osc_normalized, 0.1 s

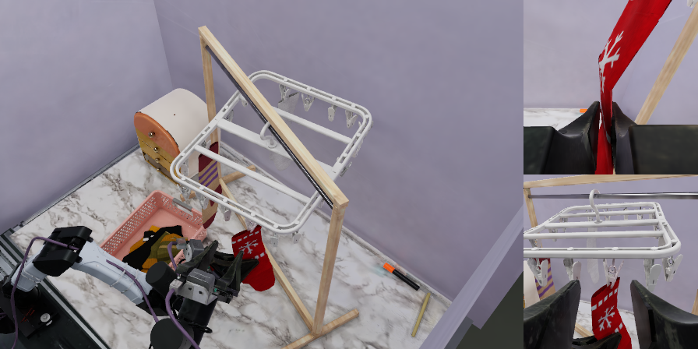R 282 -214 486, 86 29 43, 32 -95 0, 50. L 379 -186 308, 87 -27 40, -42 -84 35, 12. Camera -86 -638 1371, 48 43 -76, 67 -74 0

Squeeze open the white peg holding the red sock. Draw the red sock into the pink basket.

[0.044, 0.024, -0.021, 0.004, 0.022, -0.019, -0.12, 0.000, 0.000, 0.000, 0.000, 0.000, 0.000, 1.00]
